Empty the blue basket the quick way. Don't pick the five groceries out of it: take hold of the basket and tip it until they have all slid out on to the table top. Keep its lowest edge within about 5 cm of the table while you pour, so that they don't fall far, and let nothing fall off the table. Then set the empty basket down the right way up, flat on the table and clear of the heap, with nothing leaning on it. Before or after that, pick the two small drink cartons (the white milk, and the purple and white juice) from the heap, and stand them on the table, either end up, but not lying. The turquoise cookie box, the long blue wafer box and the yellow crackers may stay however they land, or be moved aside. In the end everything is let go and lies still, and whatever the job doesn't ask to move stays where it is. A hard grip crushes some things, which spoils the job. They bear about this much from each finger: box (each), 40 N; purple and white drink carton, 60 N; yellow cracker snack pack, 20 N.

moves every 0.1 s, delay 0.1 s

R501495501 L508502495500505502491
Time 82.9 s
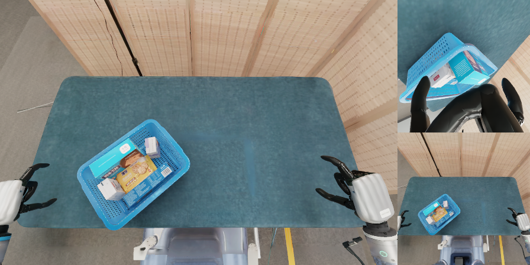C568 R586622267435561545486432572100e612569188 L384638261553573544487456589099e375564187

R503490502 L515504490500510504491
R505485503 L523506484499515506483
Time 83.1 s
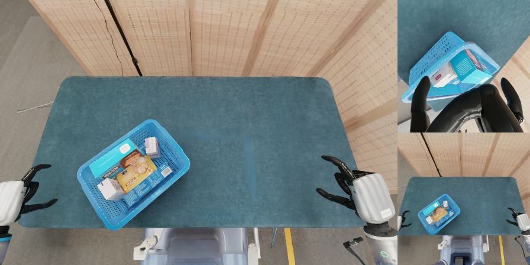C568 R586621267435561545486432572100e612568188 L386638260553574542492455589095e375564187

R506482503 L526507482499517507488
R507478504 L532508478499521509482
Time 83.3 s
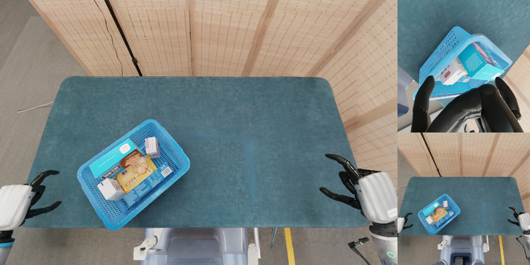C568 R587618268435561545486432572100e612565188 L390639257554576535504456590082e375564186

R508476505 L537509476499525510486
R508475505 L539510475499526510486
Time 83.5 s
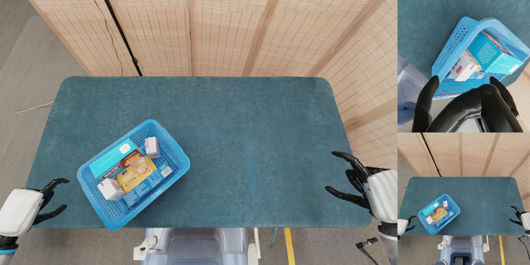C568 R588613268435561545486432572100e612561188 L397641252553580526521457588068e375564187

R508475504 L537510476500525510491
R507477504 L532512480499521508492
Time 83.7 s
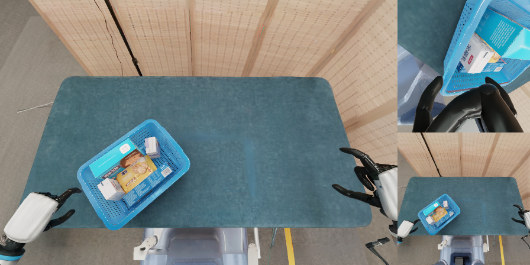C568 R590608269435561545486432572100e611556188 L405643247551585516540460582058e375564189

R506480504 L527515483499517507500
R505484503 L520517488499513505500
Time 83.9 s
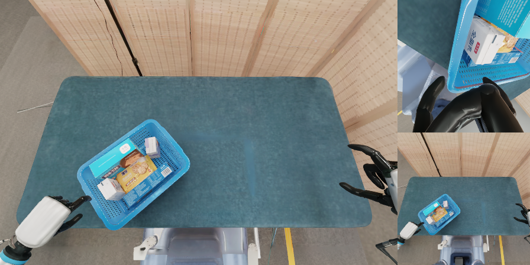C568 R591604270435561545486432572100e610553188 L411646244548587509554463576052e375565191

R504486503 L516517491499510503500
R502492502 L509515496500505502500
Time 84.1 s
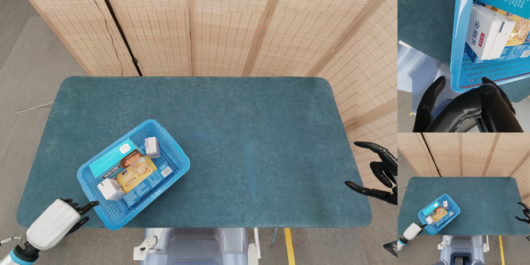C568 R592600270435561545486432572100e610550188 L416650241545589504562466570052e375567192

R501497501 L505515498
L501509499
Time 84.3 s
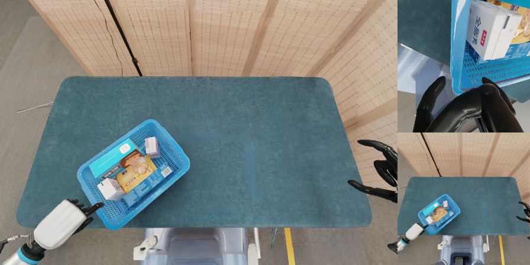C568 R593600271435561545486432572100e609549188 L417652241545589503563466569052e375569193

L500503500
hold
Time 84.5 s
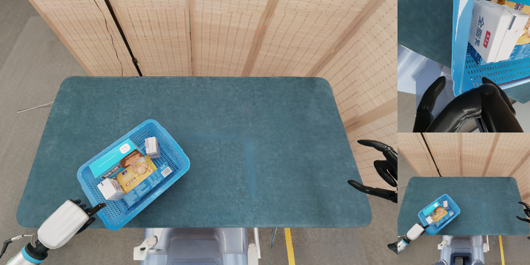C568 R593600271435561545486432572100e609549188 L417653240545589503564466569051e375570193

hold
L500504500
L500508501
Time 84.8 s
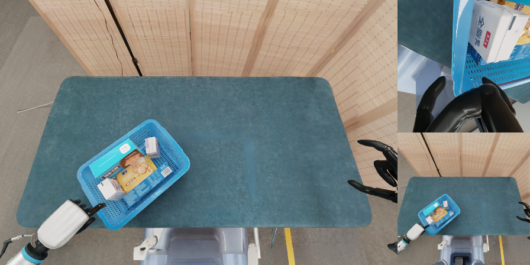C568 R593600271435561545486432572100e609549188 L417654240545589503564466569051e375571193

L500510501
L500510500
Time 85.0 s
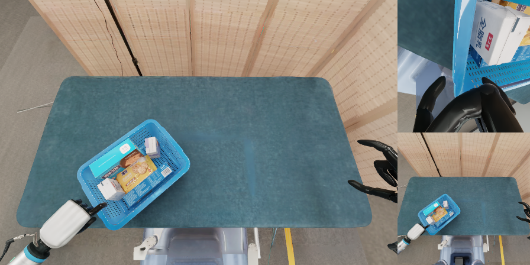C568 R593600271435561545486432572100e609549188 L417655241545589503564466569051e376572193

L500510500
L500510500
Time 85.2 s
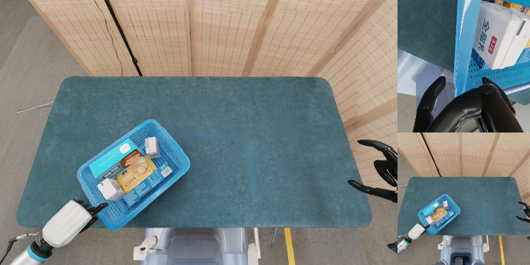C568 R593600271435561545486432572100e609549188 L417657241544590503564466569051e376574193

L500510501
L500510501
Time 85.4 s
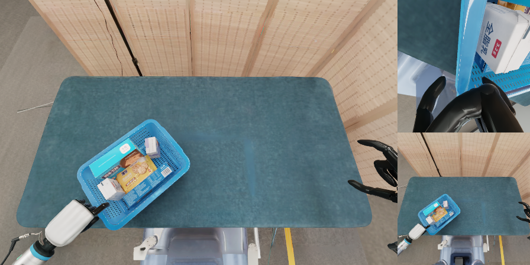C568 R593600271435561545486432572100e609549188 L417660241544590503564466569051e376576193

L500510501
L500508500
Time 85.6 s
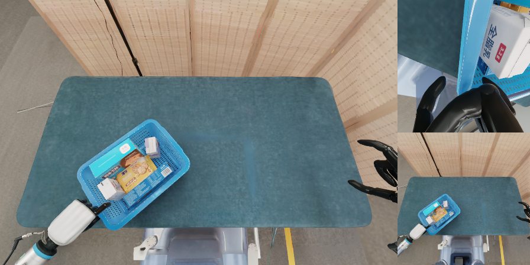C568 R593600271435561545486432572100e609549188 L417662241544590503564466569051e377578192

L502503502500500500478
L504500504500500500478
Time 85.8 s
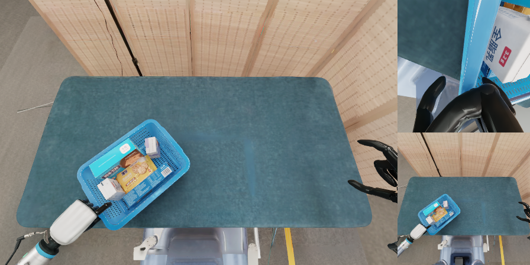C568 R593600271435561545486432572100e609549188 L417663241544590503564466569044e377580192

L505500505500500500475
L505500505500500500483
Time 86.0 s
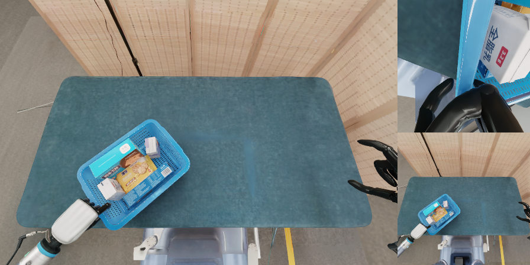C568 R593600271435561545486432572100e609549188 L418663241545589503564466569021e377580193

L503500504500500500490
L501500502
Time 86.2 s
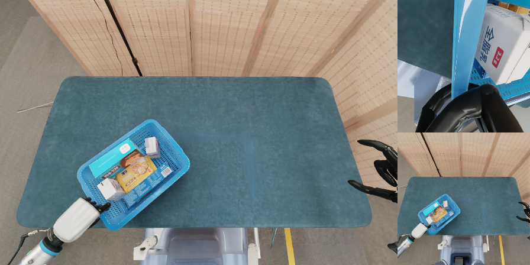C568 R593600271435561545486432572100e609549188 L419663242545589503564466569004e377580193

hold
hold
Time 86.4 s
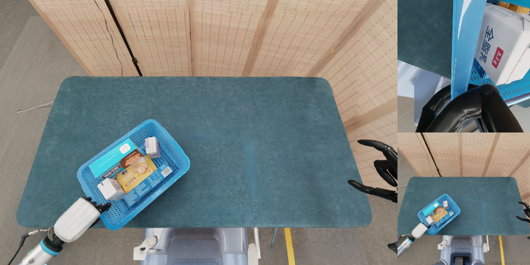C568 R593600271435561545486432572100e609549188 L419663242545589502564466569002e377579194

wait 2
L501497501499500499500
L501494501498499498500
L502490501497499496500
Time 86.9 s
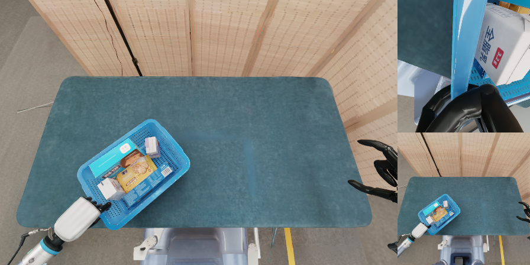C568 R593600271435561545486432572100e609549188 L419663242545589501563467570002e377579194

L503487500496499495500
L505484499494499494500
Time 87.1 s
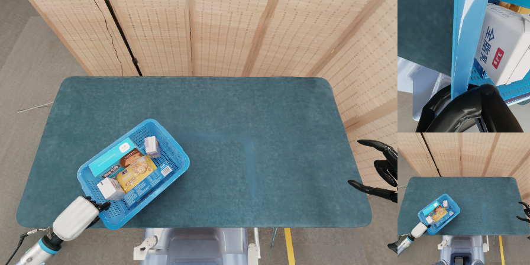C568 R593600271435561545486432572100e609549188 L420661243547588499562468572002e377577195

L507481499492498492500
L510480499491498491500
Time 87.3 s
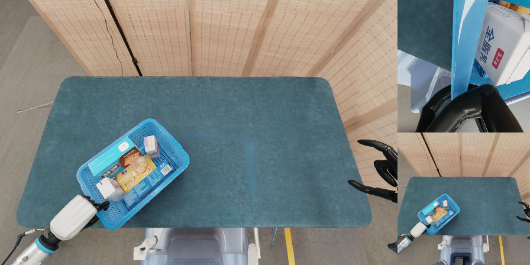C568 R593600271435561545486432572100e609549188 L421658242551586495559469574002e376573196

L512480499490499489500
L513480498489499488500
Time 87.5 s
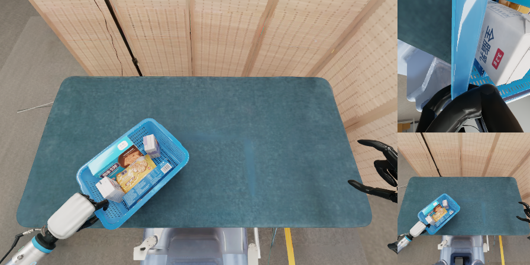C568 R593600271435561545486432572100e609549188 L422655242557581490556470578002e376569197

L513481498489498489500
L513482498489498489500
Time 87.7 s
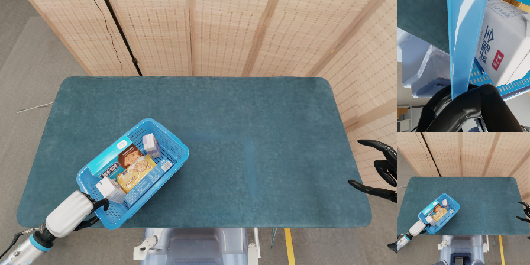C568 R593600271435561545486432572100e609549188 L425651242564575484552473581002e376565199

L513483499489499488500
L512486499491499489500
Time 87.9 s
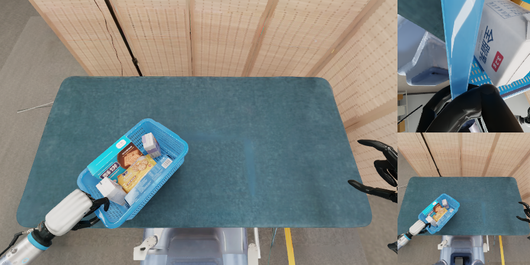C568 R593600271435561545486432572100e609549188 L428647242572566478548476585002e377562201

L511489498492499490500
L509491498493499492500
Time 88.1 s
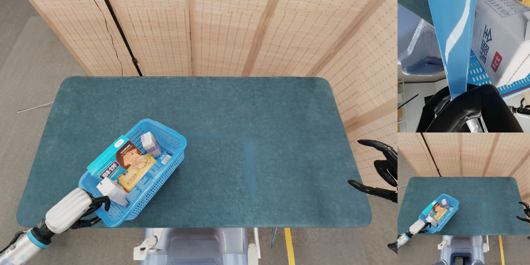C568 R593600271435561545486432572100e609549188 L430645242577559475545478587002e377560203

L508492498495500494500
L505495499497500496500
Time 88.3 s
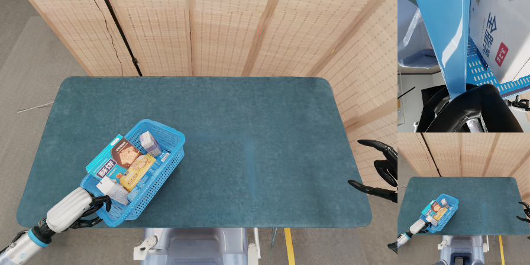C568 R593600271435561545486432572100e609549188 L431644242579555474543480588002e378560203

L503497498
L502497499
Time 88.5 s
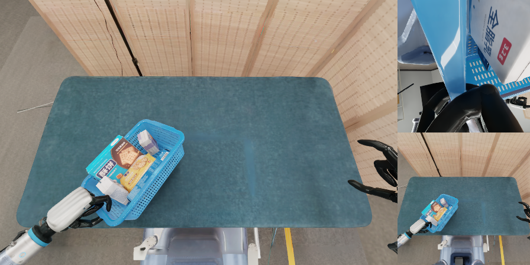C568 R593600271435561545486432572100e609549188 L431644242580554473543481588002e378560204

L502497499
L502497499
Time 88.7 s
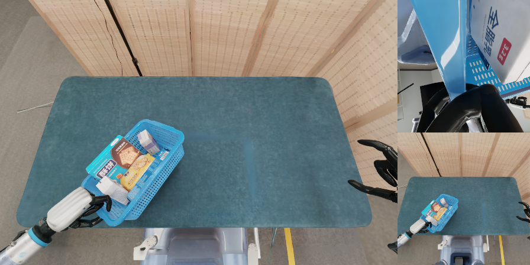C568 R593600271435561545486432572100e609549188 L431644242580554473543481588002e378560204

L502498499
L502498499
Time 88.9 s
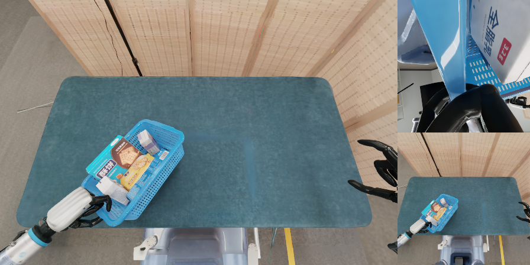C568 R593600271435561545486432572100e609549188 L431644242580554473543481588002e378559204

L502498499
L502498499
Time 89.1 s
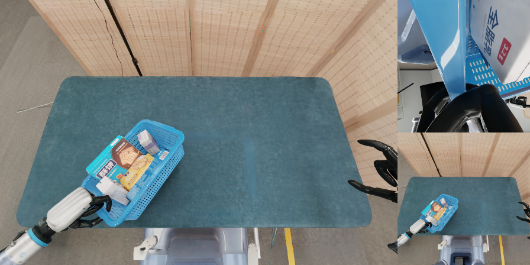C568 R593600271435561545486432572100e609549188 L431644241580554473543481588002e378559204

hold
hold
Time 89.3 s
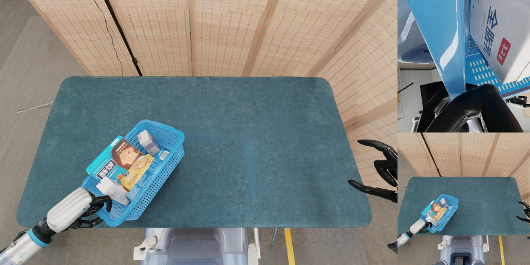C568 R593600271435561545486432572100e609549188 L432644241580554473543480588002e378559204

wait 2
L501498501498500497500
L503495501495499494500
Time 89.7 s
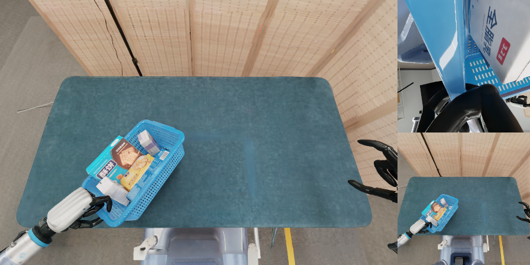C568 R593600271435561545486432572100e609549188 L432643241581552473543480588002e378559204

L505495501491499491500
L507495500489499488500
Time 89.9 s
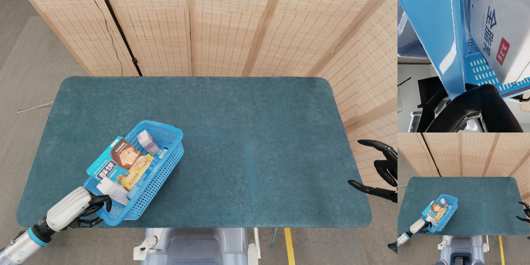C568 R593600271435561545486432572100e609549188 L433642242584546471541482590002e378559205

L507498500487500487500
L508500499485499485500
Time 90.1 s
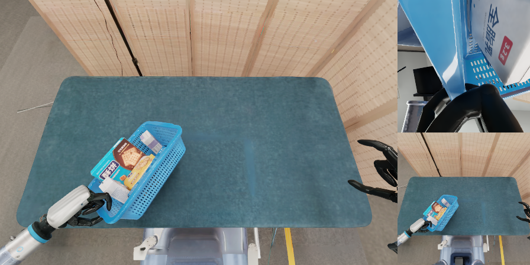C568 R593600271435561545486432572100e609549188 L434639242588535469538485591002e378560206

L508505498485499485500
L508509496484500485500
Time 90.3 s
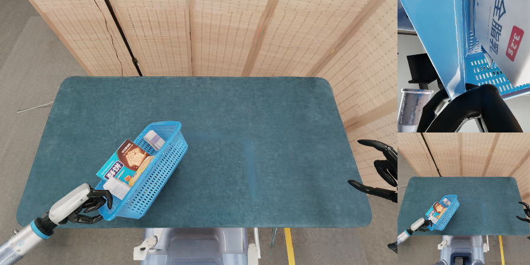C568 R593600271435561545486432572100e609549188 L436637243592521468535488593003e379563208

L506507496485500486500
L504504496485500486500
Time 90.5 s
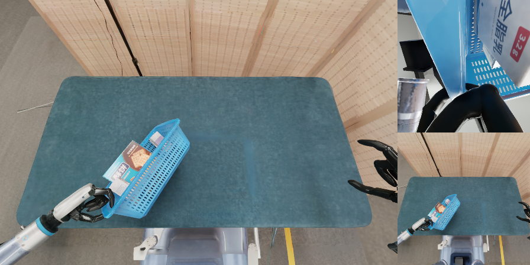C568 R593600271435561545486432572100e609549188 L438636244595502468533494594003e380567209

L501503497486501487500
L500503499487502487500
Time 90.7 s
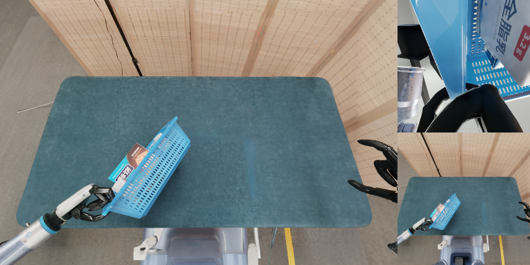C568 R593600271435561545486432572100e609549188 L438636244594491468532498595003e380570210

L498503500488502487500
L498503501489502487500
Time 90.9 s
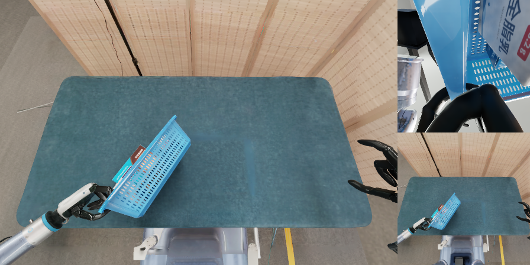C568 R593600271435561545486432572100e609549188 L437635245593479469532502595003e381574211

L499505499489502488500
L500506499489502487500
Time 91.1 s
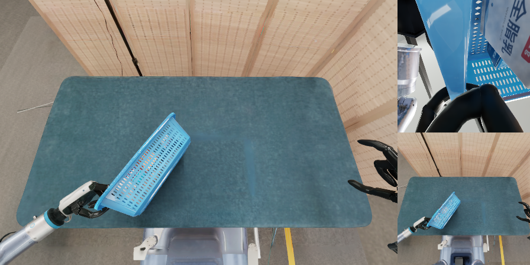C568 R593600271435561545486432572100e609549188 L436633245589467469534504594004e382578211

L503507499489501487500
L506507499490501488500
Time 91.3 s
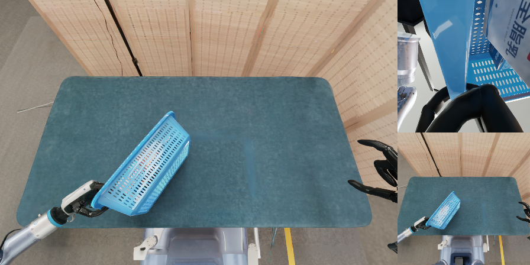C568 R593600271435561545486432572100e609549188 L436633246585456471535507593004e383584210

L508507499491501489500
L509507499492500489500
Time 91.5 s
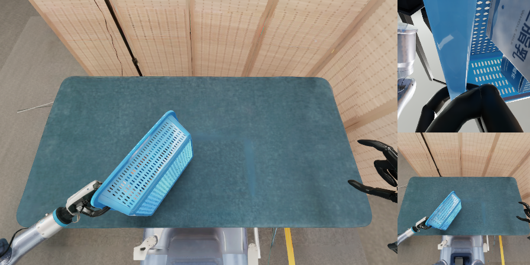C568 R593600271435561545486432572100e609549188 L437633246580446474537509593004e385589210

L512506498493500489500
L515505498494500490500
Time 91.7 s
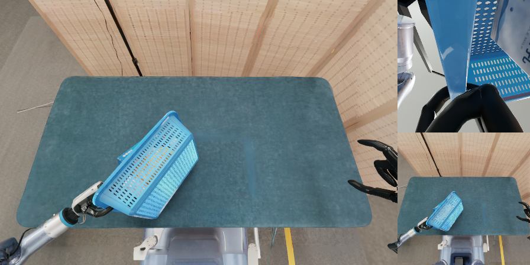C568 R593600271435561545486432572100e609549188 L440634245574437477538511592004e388594209

L519503498495499491500
L522501498496499493500
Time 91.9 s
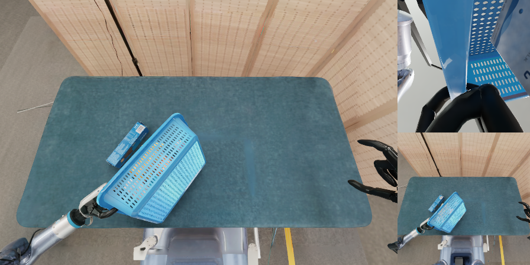C568 R593600271435561545486432572100e609549188 L443634244570432478539511591003e389596208

L525499497497499494500
L529497497499499494500
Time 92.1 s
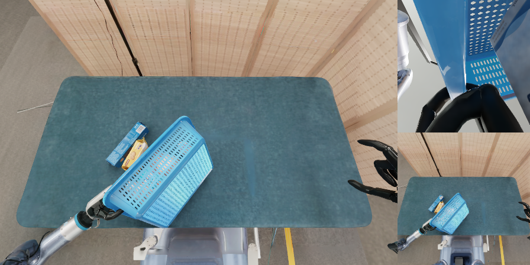C568 R593600271435561545486432572100e609549188 L447634243567429480539511591003e390598209

L533496496500499496500
L535495497501499497500
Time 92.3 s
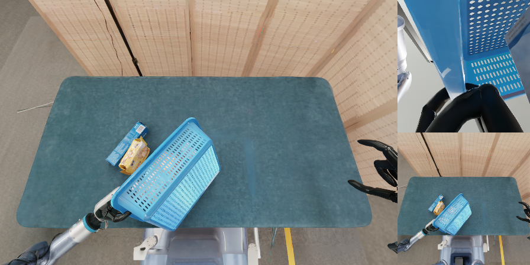C568 R593600271435561545486432572100e609549188 L454633242565427480539510592003e391599210

L539494497502500500500
L542494498503500503500
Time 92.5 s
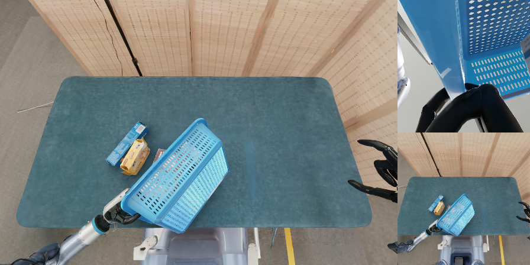C568 R593600271435561545486432572100e609549188 L463631240564426478539507592003e392598212

L546495498504501506500
L549496499506502509500
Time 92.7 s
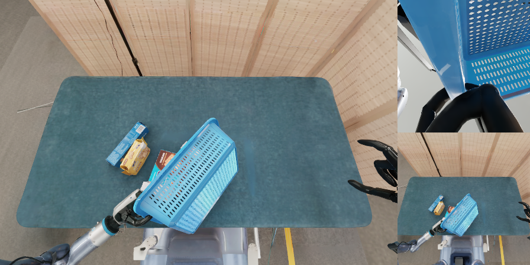C568 R593600271435561545486432572100e609549188 L470630240566429476539505592003e393598214

L550497499509503512500
L549498499511503514500
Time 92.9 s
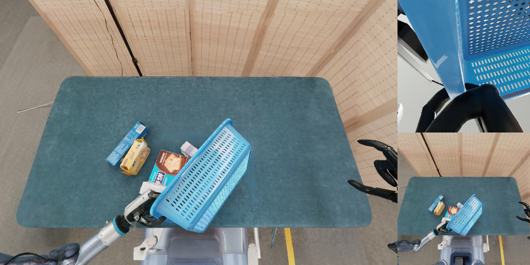C568 R593600271435561545486432572100e609549188 L480629239571436470540502592003e394596217

L548501499513504517500
L547503500515505519500
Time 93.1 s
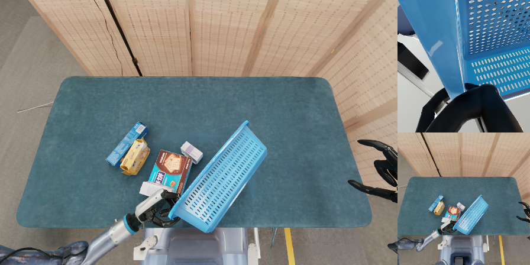C568 R593600271435561545486432572100e609549188 L493629239578452461543496590003e396593222

L546508500517506520500
L545512499519507520500
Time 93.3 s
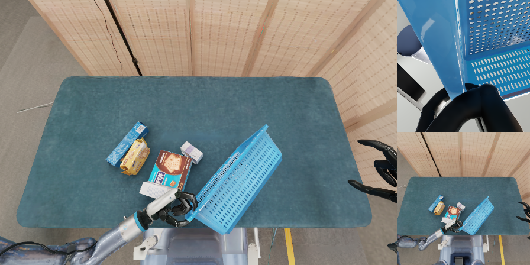C568 R593600271435561545486432572100e609549188 L500630239582466454546491588003e397591225

L542511499520508521500
L540506499520509520500
